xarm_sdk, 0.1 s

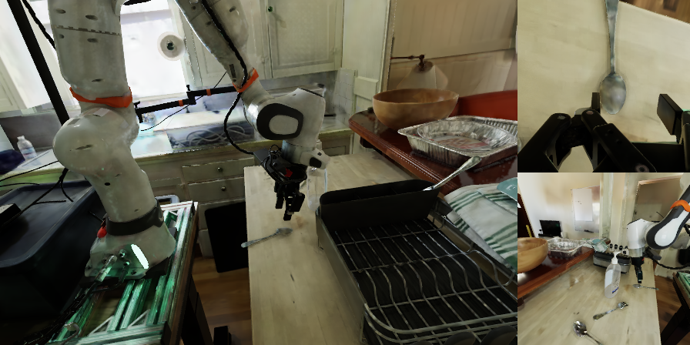R 383 52 71, -28 -3 -96, -21 98 3, 55. Camera 288 -562 514, 5 90 -44, 99 -11 -10
arm.set_servo_cartesian([382.8, 52.1, 70.8, 178.2, -16.0, -167.2])
arm.set_gripper_position(555)

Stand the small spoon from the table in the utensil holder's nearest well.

arm.set_servo_cartesian([385.3, 41.9, 68.8, 180.0, -15.0, -167.2])
arm.set_gripper_position(561)
